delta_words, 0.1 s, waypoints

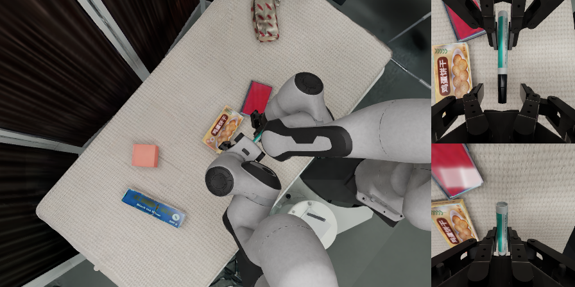R 137 1100 137, -23 94 -26, 73 -1 -68, 15. L 81 1103 77, 23 94 25, 74 0 -68, 55. Camera 1190, 0 99 10, 100 0 0

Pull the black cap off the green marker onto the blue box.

R down 2 tipaway 0 close 15 L right 1 up 2 near 2 tipaway 0 close 1
